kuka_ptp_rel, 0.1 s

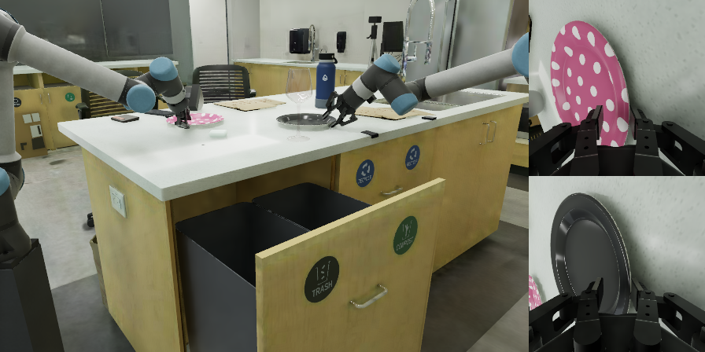R joints -133 -56 77 -156 -86 86, 465 -125 29, 42 56 -71, -42 -57 -70, 32. L joints -250 -80 108 -142 -51 35, 474 398 29, 70 -8 -71, -70 8 -71, 30. Camera -981 119 325, 94 0 -33, -1 -100 -1

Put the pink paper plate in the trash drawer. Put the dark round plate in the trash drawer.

R: GRIP(0.0)
L: PTP_REL {A1 0.00, A2 0.00, A3 -0.04, A4 0.09, A5 0.03, A6 -0.05}
L: GRIP(0.0)
